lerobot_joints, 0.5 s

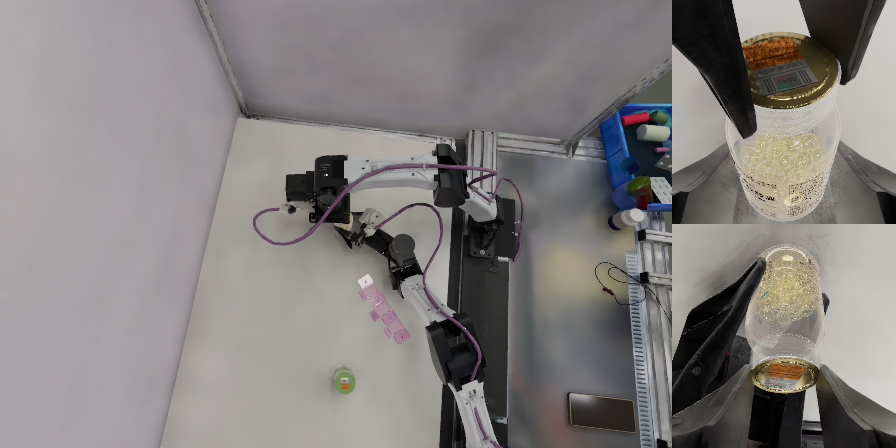R joints 7 130 122 -83 -1 0, 400 -251 102, -1 2 -100, 11 -99 -2, 39. L joints -63 156 106 50 -35 -1, 399 -251 41, 89 -46 -2, -46 -89 -1, 51. Camera 384 42 1044, 3 -27 -96, -99 -14 0
{"right_j1.pos": 7.1, "right_j2.pos": 130.4, "right_j3.pos": 122.3, "right_j4.pos": -82.8, "right_j5.pos": -1.0, "right_j6.pos": 0.3, "right_grip.pos": 44, "left_j1.pos": -63.0, "left_j2.pos": 156.3, "left_j3.pos": 105.9, "left_j4.pos": 50.3, "left_j5.pos": -35.2, "left_j6.pos": -0.6, "left_grip.pos": 57}

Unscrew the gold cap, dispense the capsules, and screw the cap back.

{"right_j1.pos": 8.7, "right_j2.pos": 130.5, "right_j3.pos": 124.7, "right_j4.pos": -85.1, "right_j5.pos": 0.1, "right_j6.pos": -13.1, "right_grip.pos": 0, "left_j1.pos": -63.0, "left_j2.pos": 156.3, "left_j3.pos": 106.0, "left_j4.pos": 50.1, "left_j5.pos": -35.5, "left_j6.pos": -0.6, "left_grip.pos": 12}
